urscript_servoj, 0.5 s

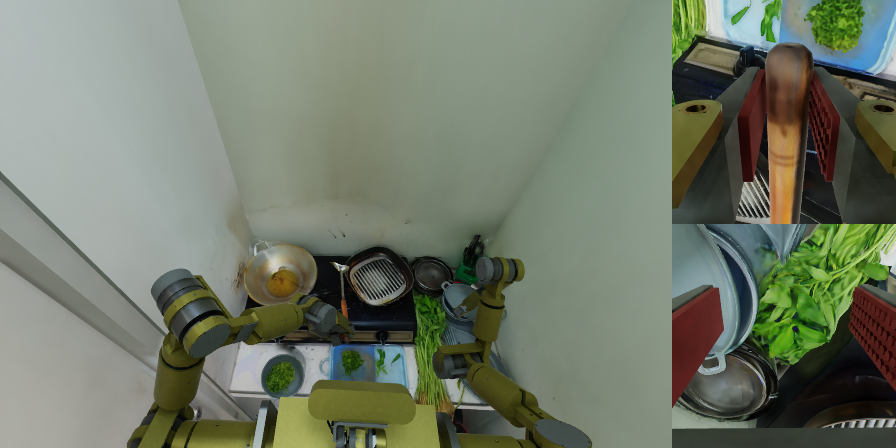R joints -48 104 -92 105 -9 -139 -31, 480 -398 267, 14 8 -99, -56 83 -1, 62. L joints -69 109 50 -107 159 24 144, 352 19 298, 16 -36 -92, -13 92 -38, 20. Camera -69 28 1361, 65 4 -76, 5 -100 0
servoj([-0.8428, 1.8199, -1.6072, 1.8412, -0.1537, -2.4335, -0.5323]) # right
rq_move(66) # right
servoj([-1.2113, 1.9077, 0.8642, -1.8759, 2.7699, 0.4252, 2.5217]) # left
rq_move(193) # left

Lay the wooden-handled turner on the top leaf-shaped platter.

servoj([-0.6520, 1.8399, -1.8971, 1.5420, 0.2874, -2.2057, -0.1751]) # right
rq_move(65) # right
rq_move(255) # left
